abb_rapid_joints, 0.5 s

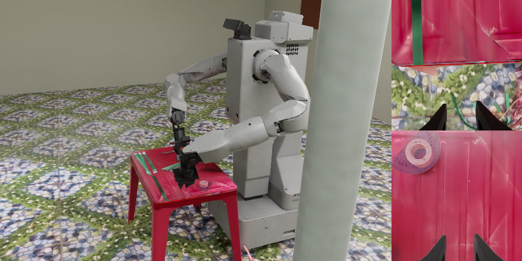R joints -63 -31 93 103 -42 -49 24, 454 104 109, 0 46 -89, 100 0 0, 25. L joints 56 69 -81 -90 19 6 60, 535 343 92, -1 -45 -89, -100 6 -1, 26. Camera 979 1692 870, -33 -88 -34, -94 35 0
T_ROB_R: MoveAbsJ [-63.3,-31.3,92.8,103.1,-41.7,-49.5,24.0], vmax, fine, tool0;
T_ROB_R: g_MoveTo 24.6;
T_ROB_L: MoveAbsJ [56.3,68.7,-81.4,-89.5,19.4,5.7,59.9], vmax, fine, tool0;
T_ROB_L: g_MoveTo 25.8;

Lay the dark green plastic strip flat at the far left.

T_ROB_R: MoveAbsJ [-63.4,-31.5,92.8,103.2,-41.7,-49.5,24.1], vmax, fine, tool0;
T_ROB_R: g_MoveTo 26.3;
